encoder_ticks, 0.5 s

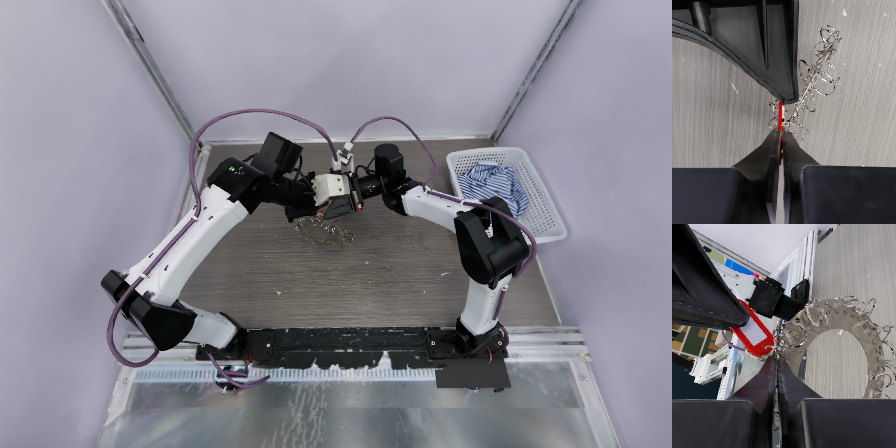R joints 29 110 73 23 -77 41, 282 51 217, -29 96 -5, 55 13 -82, 2. L joints -35 85 92 -62 20 45, 267 80 257, 24 -58 -77, -97 -14 -20, 3. Camera -112 15 856, 49 2 -87, 0 -100 -3
2382,3299,2874,2308,1171,2518,2,1655,3010,3089,1338,2271,2561,3

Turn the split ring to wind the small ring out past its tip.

2383,3306,2886,2305,1165,2515,0,1644,3002,3098,1338,2289,2550,0
